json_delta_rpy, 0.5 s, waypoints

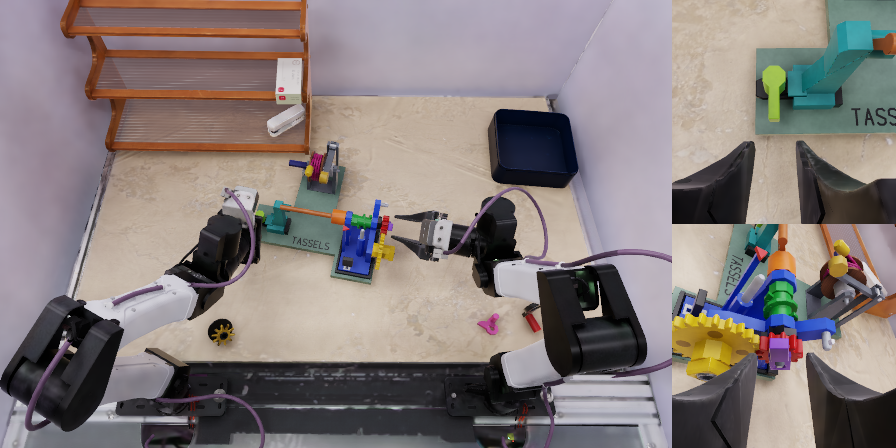R 300 -122 127, 27 95 -13, 82 -15 55, 36. L 312 180 73, 84 -18 -50, -21 -98 1, 32. Camera -154 12 966, 48 -1 -88, 0 -100 1

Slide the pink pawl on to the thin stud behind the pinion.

{"right": {"position": {"x": -11.2, "y": -29.6, "z": 3.2}, "rotation": {"roll": 0.1, "pitch": 0.7, "yaw": 0.8}}, "left": {"position": {"x": 0.0, "y": 0.1, "z": -0.2}, "rotation": {"roll": 0.1, "pitch": 0.1, "yaw": 0.0}, "grip": 0.36}}
